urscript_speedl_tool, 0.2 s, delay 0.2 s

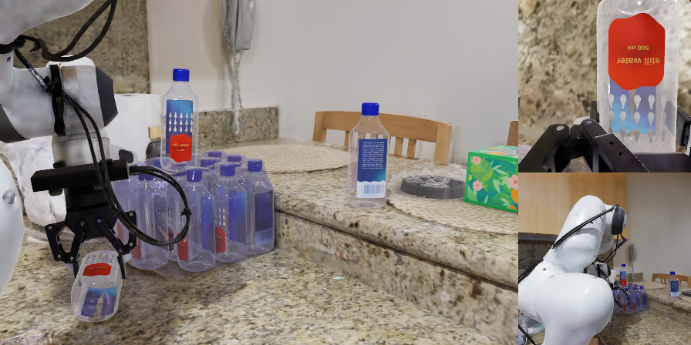R -250 339 806, 16 96 -22, -98 13 -17, 63. Camera 370, 0 21 98, 100 0 0

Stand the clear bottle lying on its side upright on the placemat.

speedl(in_tool([0.073, -0.020, -0.086, -0.01, 0.05, 0.04]), a=5)
rq_move(186)
